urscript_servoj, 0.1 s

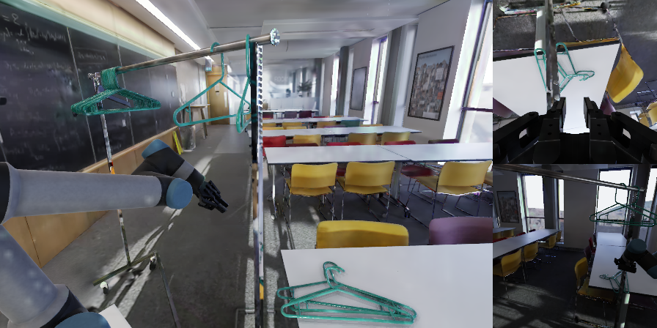R joints -165 -104 124 -141 -122 -129, 444 123 358, 57 -39 -72, 67 73 14, 23. Camera 37 -504 723, 61 74 -28, 77 -64 -3
servoj([-2.8820, -1.8224, 2.1603, -2.4689, -2.1218, -2.2438])
rq_move(187)

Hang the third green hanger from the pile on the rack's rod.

servoj([-3.1718, -1.8134, 2.1348, -2.1802, -1.9318, -2.5258])
